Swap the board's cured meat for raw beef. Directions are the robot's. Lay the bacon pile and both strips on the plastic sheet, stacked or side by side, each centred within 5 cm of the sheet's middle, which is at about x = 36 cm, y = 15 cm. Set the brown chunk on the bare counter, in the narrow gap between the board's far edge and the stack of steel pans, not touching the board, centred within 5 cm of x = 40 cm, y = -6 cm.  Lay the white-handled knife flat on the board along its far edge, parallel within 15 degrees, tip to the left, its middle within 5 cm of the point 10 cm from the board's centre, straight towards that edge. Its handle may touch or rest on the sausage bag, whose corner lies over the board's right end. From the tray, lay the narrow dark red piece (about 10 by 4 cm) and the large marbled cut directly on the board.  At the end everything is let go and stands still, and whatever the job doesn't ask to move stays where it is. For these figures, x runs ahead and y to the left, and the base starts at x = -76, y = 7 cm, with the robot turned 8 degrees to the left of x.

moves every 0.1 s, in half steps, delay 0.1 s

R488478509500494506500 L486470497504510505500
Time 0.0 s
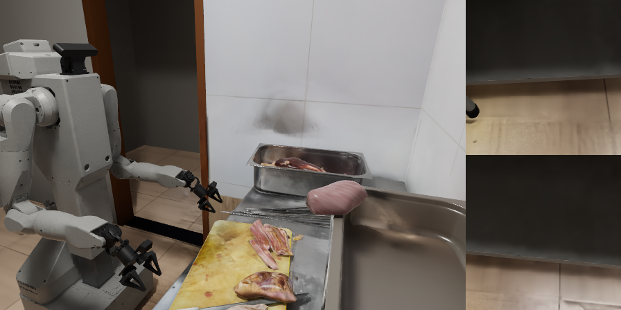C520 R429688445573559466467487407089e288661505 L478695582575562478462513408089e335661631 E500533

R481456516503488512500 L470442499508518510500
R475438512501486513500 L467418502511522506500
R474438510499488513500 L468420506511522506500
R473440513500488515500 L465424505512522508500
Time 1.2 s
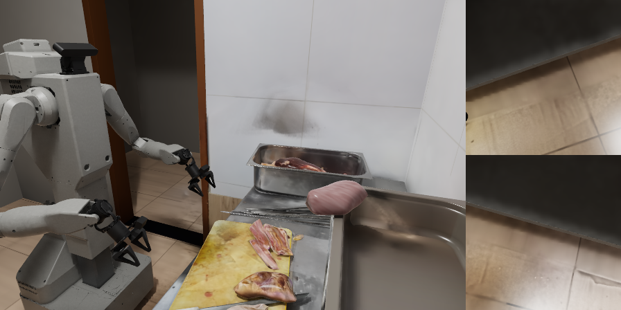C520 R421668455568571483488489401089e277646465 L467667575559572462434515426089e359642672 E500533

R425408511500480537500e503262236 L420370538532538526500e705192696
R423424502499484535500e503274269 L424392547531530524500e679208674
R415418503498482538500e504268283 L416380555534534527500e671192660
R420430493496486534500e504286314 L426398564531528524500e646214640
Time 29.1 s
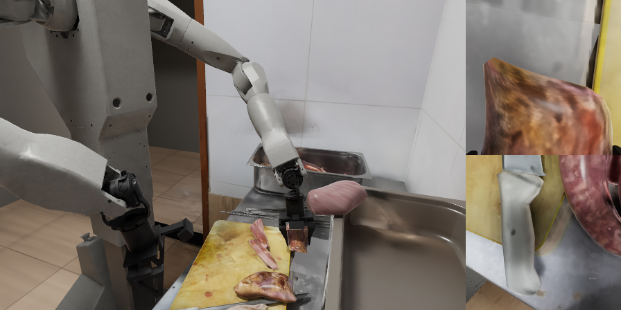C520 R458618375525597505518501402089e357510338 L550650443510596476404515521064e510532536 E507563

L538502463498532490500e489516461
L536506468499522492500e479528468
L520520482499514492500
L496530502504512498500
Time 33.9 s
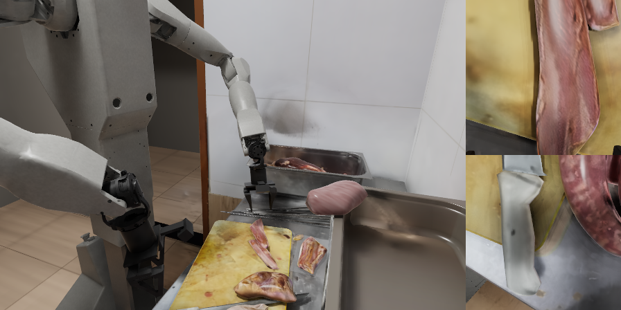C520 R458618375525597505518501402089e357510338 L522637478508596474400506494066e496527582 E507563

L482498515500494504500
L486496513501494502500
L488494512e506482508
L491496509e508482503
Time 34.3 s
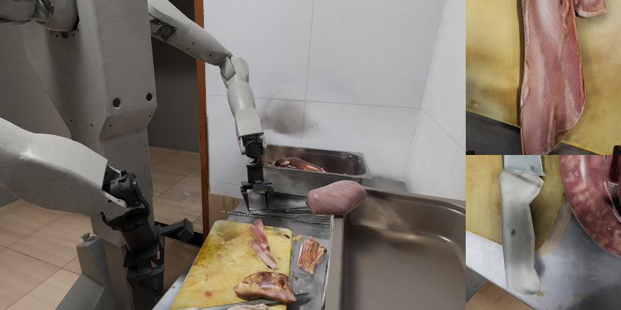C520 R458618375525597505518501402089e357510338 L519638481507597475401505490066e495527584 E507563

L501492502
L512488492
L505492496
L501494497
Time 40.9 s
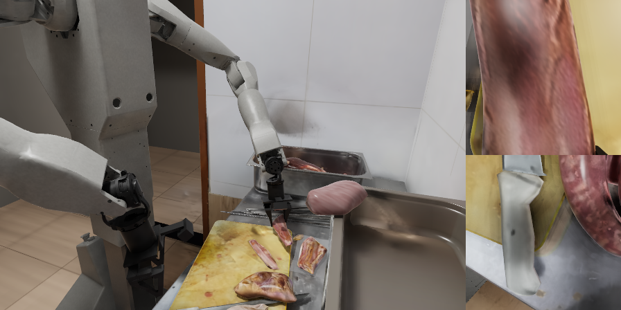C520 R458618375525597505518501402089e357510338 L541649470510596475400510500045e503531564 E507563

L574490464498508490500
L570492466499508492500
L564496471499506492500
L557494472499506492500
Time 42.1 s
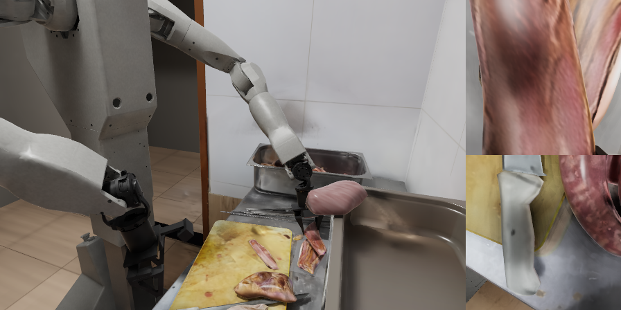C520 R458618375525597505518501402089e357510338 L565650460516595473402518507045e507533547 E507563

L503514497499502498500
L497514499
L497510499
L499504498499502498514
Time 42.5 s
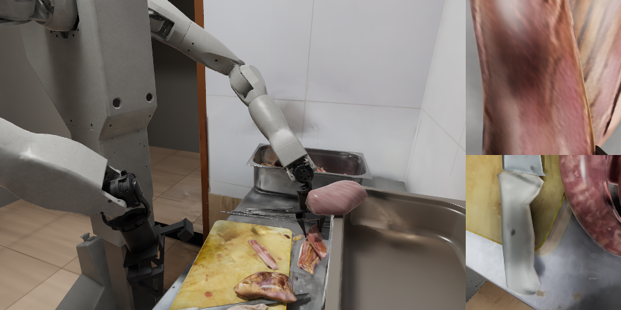C520 R458618375525597505518501402089e357510338 L565652459516595473402519507045e506534545 E507563

L502500499499502498514
L502498499500502500509
hold
hold
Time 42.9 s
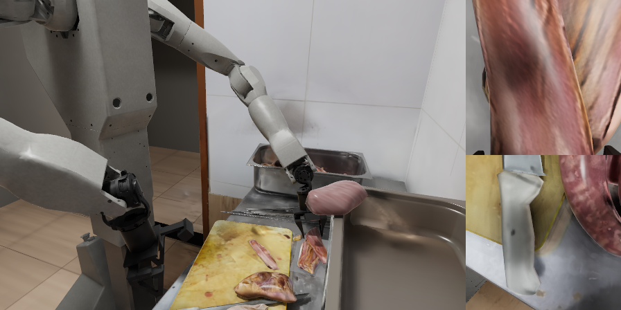C520 R458618375525597505518501402089e357510338 L565652459516595473402519508057e506535545 E507563

hold
hold
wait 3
L498484505
L495472509
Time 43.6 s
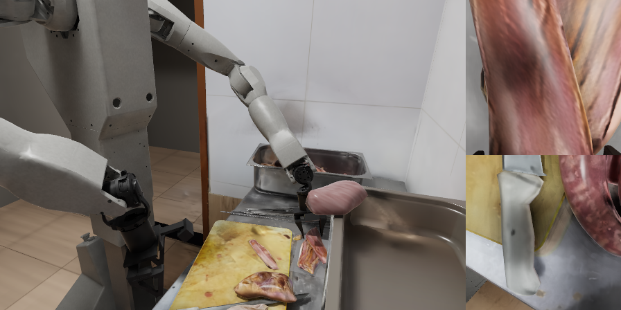C520 R458618375525597505518501402089e357510338 L565652458516595472402519509057e507534546 E507563

L492456512
L498446521
L487444515500492500495
L472446506498488501495
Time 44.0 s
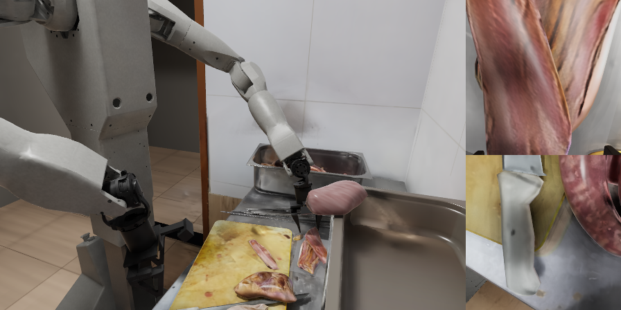C520 R458618375525597505518501402089e357510338 L562644461516595473402519508056e507531552 E507563

L449466488498482505500
L429488480500478509500
L434502482500484509500
L431502479500484509500
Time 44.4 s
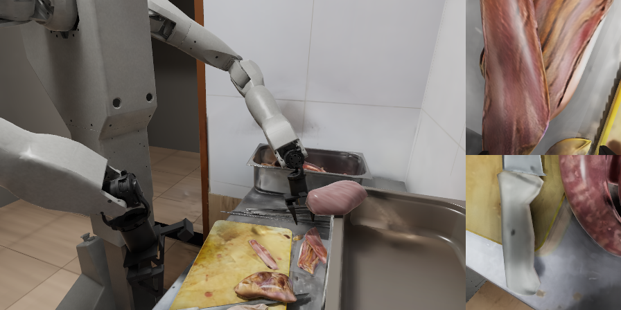C520 R458618375525597505518501402089e357510338 L553639457517595473401516495053e505531558 E507563

L432496476499478507500
L431494474497480508500
L422498474499482512500e487514500
L420498475501478511500e487516495
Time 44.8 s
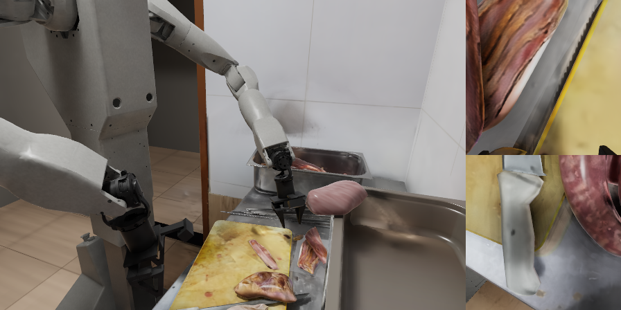C520 R458618375525597505518501402089e357510338 L542639454517595475403512479053e501536558 E507563

L431494474500482509500
L442488469496484506500
L444496479499484507500
L443502486501486508500e495504494
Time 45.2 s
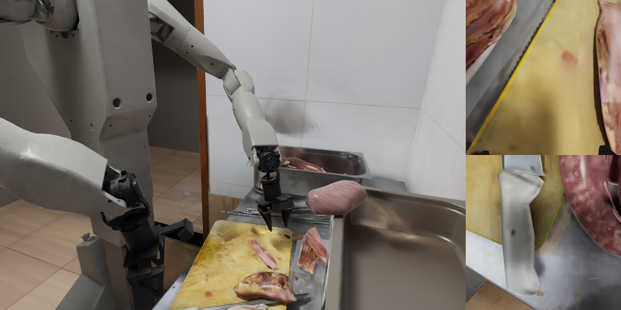C520 R458618375525597505518501402089e357510338 L532637449517596477406509466053e498540557 E507563

L453502488501492506500e509490491
L473490484497494503500
L497478479496492500500
L489486485498492501500
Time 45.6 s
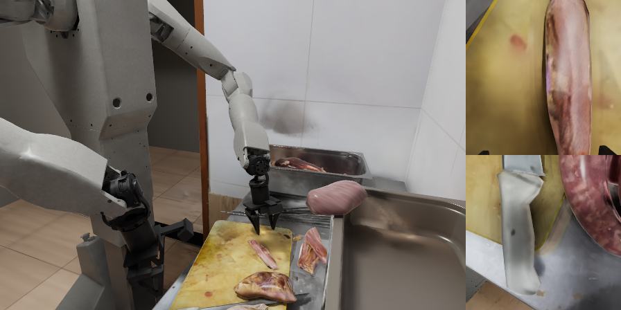C520 R458618375525597505518501402089e357510338 L525638447516596478408506461053e498541556 E507563

L479496492e516484493
L471500494500496504500e522478490
L482492490
L507478481497494499500
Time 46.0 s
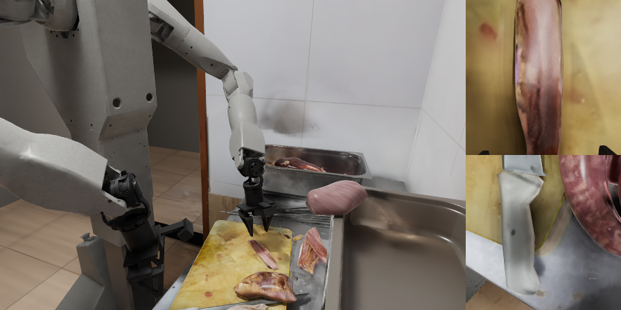C520 R458618375525597505518501402089e357510338 L519640447514597479409504458053e499540555 E507563

L503484488
L493492494e515484495
L492496497e515482495
L501492497
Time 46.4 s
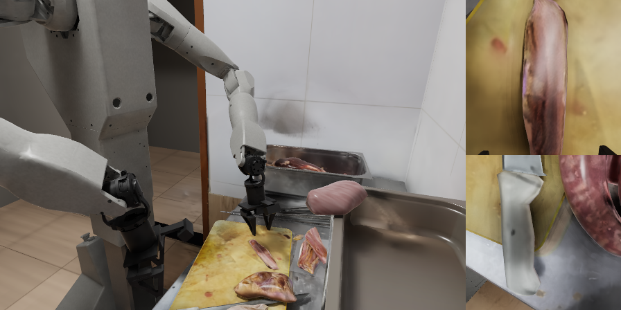C520 R458618375525597505518501402089e357510338 L518639446513597480410503457053e500539554 E507563

L512484492
L508488494
L498496501
hold
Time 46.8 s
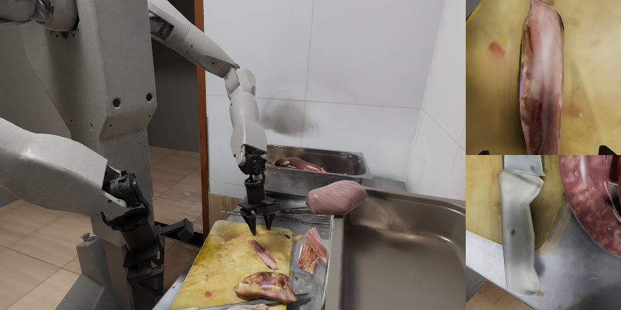C520 R458618375525597505518501402089e357510338 L520637444514597478410504456053e501538554 E507563

hold
hold
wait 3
L505520496
L507544492
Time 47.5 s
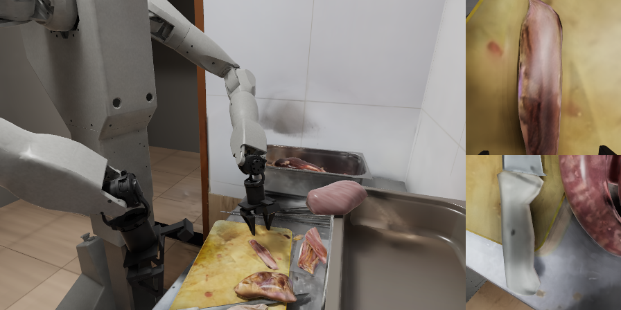C520 R458618375525597505518501402089e357510338 L520638444514597478410504456053e501539552 E507563

L510564489
L507566481e502510451
L504558480e503506453
L508548483
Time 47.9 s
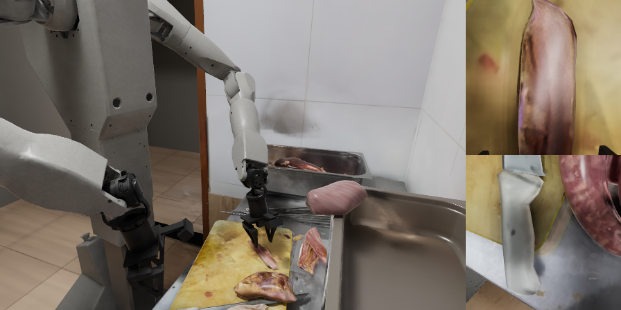C520 R458618375525597505518501402089e357510338 L520653444514597480410504457053e500541547 E507563

L515528480
L511522486
L502514490
L500510496
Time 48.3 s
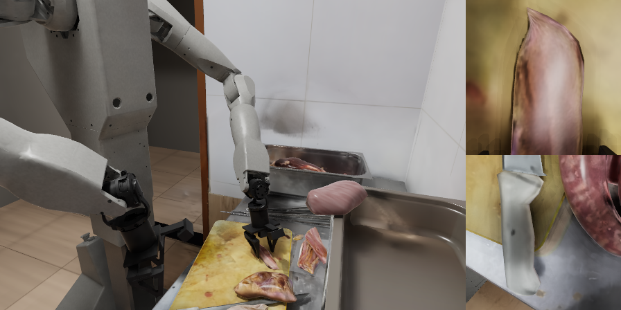C520 R458618375525597505518501402089e357510338 L523657441515597479410504456053e500543542 E507563

L499504498498500501495
L500502500500500500495
L501502502500500500491
L501500502500500500491
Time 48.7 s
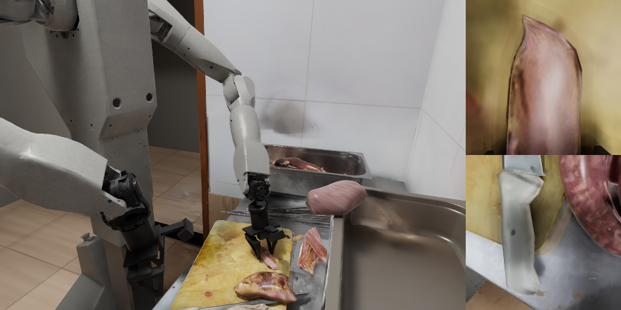C520 R458618375525597505518501402089e357510338 L523657440514596478410503456045e500543541 E507563

L501500502500500500491
L501500502500500500491
L501500502500500500491
L501498502500500500491
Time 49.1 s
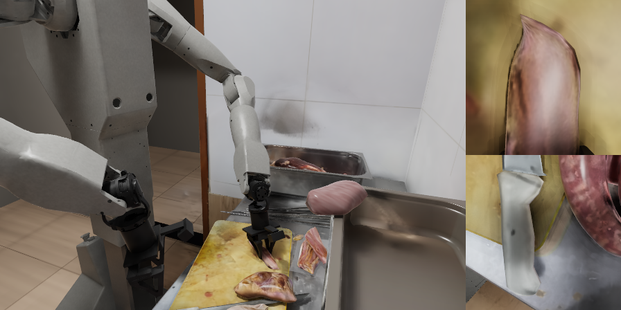C520 R458618375525597505518501402089e357510338 L523657440514596478410503456031e500543541 E507563

L500498500500500500491
L500498500500500500495
L500498500500500500495
L500484500500500500495
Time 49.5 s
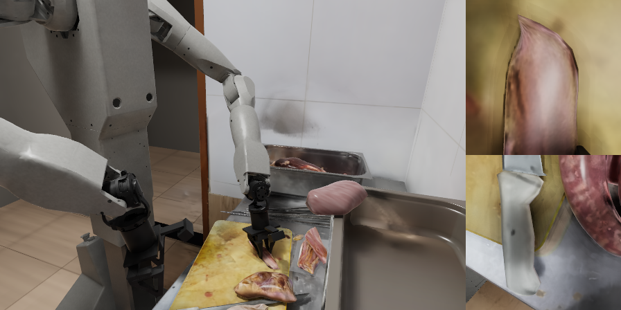C520 R458618375525597505518501402089e357510338 L523657440514596478410503456030e500543541 E507563

L500468500500500500505
L499450498
L500438500
L507452497
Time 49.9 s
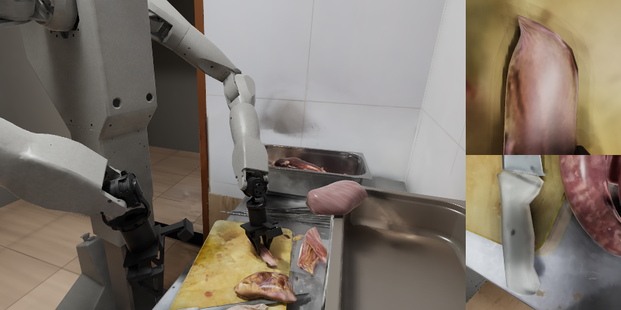C520 R458618375525597505518501402089e357510338 L522652441514597479410504457030e501542543 E507563

L505476498
L500494500
L496496500
L496496500
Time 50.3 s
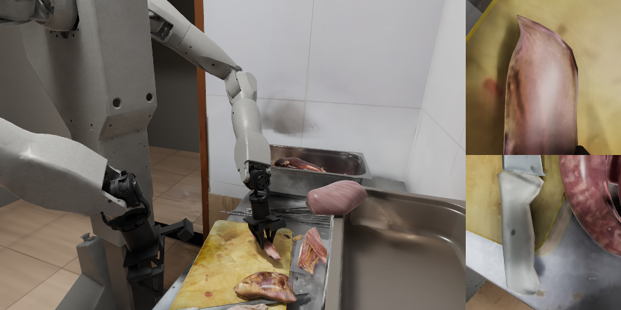C520 R458618375525597505518501402089e357510338 L523648441515596478410504457030e502540545 E507563

hold
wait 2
L522496499500506496500
L543498498501512493500
L570494494502518490500
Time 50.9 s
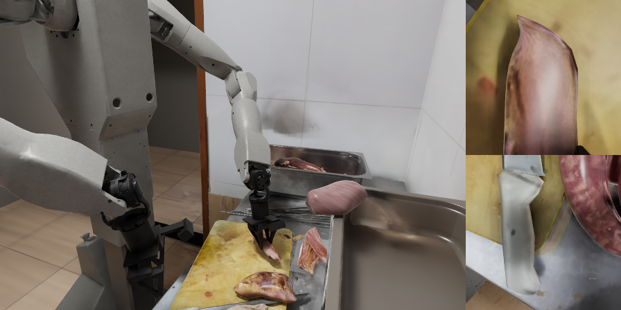C520 R458618375525597505518501402089e357510338 L524649441514596478408504460030e503539544 E507563

L591488492503520488500
L578484489501518488500
L575484486499518489500
L574490488499520489500
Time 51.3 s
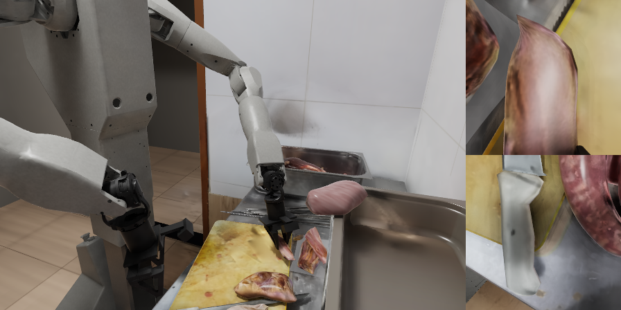C520 R458618375525597505518501402089e357510338 L539648440517596477404510473030e507535540 E507563

L575492490501518488500e505494478
L553490491500510491500e495506489
L540496495499508494500
L525510502503512497500
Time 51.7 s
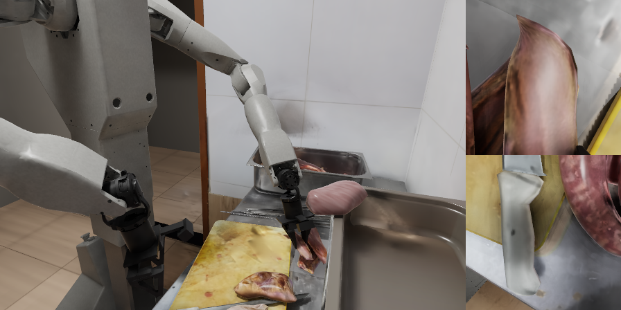C520 R458618375525597505518501402089e357510338 L550647439520595476403516482030e509533536 E507563

L532506498502512495500
L538494492500508496500e492508488
L534488487498506495500e490512493
L516504497
